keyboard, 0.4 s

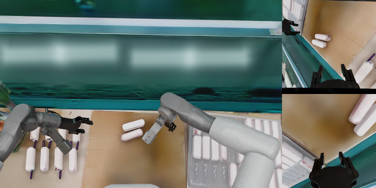R 123 1096 395, 3 100 9, -77 -3 64, 45. L -226 1047 369, 67 73 12, -64 65 -40, 54. Camera 1197, 1 89 45, 100 -1 0

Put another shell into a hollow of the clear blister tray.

R> a107 f12 s16 k3 e22 j2
